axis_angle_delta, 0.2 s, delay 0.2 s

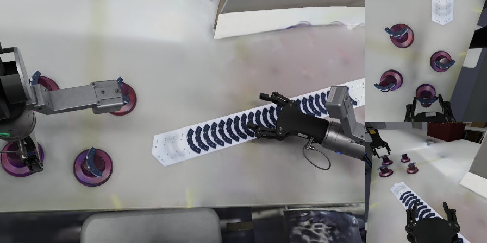R 370 -147 81, 47 76 -44, 85 -53 -1, 70. L 304 302 75, 0 0 -100, -97 -26 0, 61. Camera 142 192 706, 30 -25 -92, -8 -97 24

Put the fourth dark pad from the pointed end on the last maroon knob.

right position: 0.0 0.0 0.0; gripper: 7.0
left position: -0.1 1.6 -1.0; rotation: -0.01 -0.12 0.99 0.3; gripper: 5.4
